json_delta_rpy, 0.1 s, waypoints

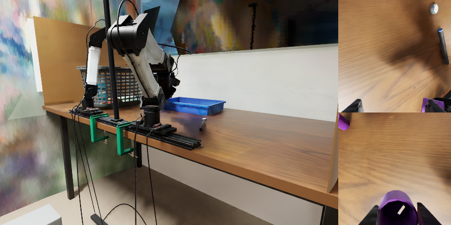R 217 -113 111, 54 49 -69, 22 -87 -45, 26. L 308 -2 140, 4 -71 -70, -9 -70 70, 44. Camera -519 -792 242, 74 64 -20, 66 -75 0

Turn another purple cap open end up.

{"right": {"position": {"x": -8.9, "y": -15.0, "z": -31.7}, "rotation": {"roll": -10.3, "pitch": 2.4, "yaw": -3.2}, "grip": 0.20}, "left": {"position": {"x": -11.4, "y": -2.9, "z": -8.1}, "rotation": {"roll": 6.8, "pitch": -8.5, "yaw": -4.4}}}
